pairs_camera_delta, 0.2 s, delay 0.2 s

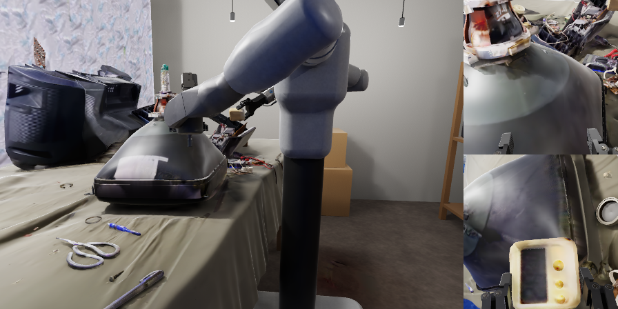R 35 -180 1361, -79 53 -31, 11 62 78, 63. L -129 -78 936, -14 1 99, 99 -2 14, 72. Camera 359, 0 -98 -21

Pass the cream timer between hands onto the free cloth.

R: position x=-28 y=-30 z=-71 rotation rx=-12.9 ry=-11.1 rz=+3.1 grip=-41 | L: position x=+29 y=-61 z=+63 rotation rx=+8.9 ry=-0.8 rz=+7.4 grip=+1
